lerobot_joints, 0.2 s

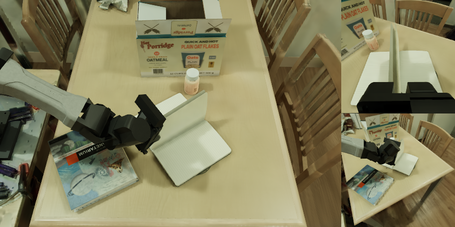R joints -15 125 95 -17 -41 -32, 539 -49 73, 66 50 -56, 57 -82 -5, 2. Camera 574 -486 825, 1 57 -82, 100 -1 0
{"j1.pos": -15.1, "j2.pos": 125.2, "j3.pos": 95.0, "j4.pos": -17.3, "j5.pos": -40.8, "j6.pos": -32.0, "grip.pos": 3}

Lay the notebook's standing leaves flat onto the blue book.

{"j1.pos": -11.5, "j2.pos": 124.6, "j3.pos": 107.5, "j4.pos": -35.8, "j5.pos": -29.7, "j6.pos": -31.4, "grip.pos": 0}
